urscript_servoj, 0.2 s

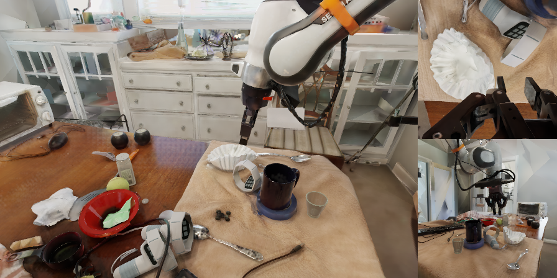R joints 21 12 -23 -124 7 144 -20, 597 -11 168, 14 -1 -99, -24 97 -4, 30. Camera 384 532 507, 45 -73 -51, -85 -52 -1
servoj([0.3743, 0.2151, -0.3971, -2.1674, 0.1235, 2.5125, -0.3541])
rq_move(168)

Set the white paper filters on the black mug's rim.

servoj([0.3123, 0.3765, -0.3668, -1.9359, 0.1885, 2.3253, -0.4913])
rq_move(167)
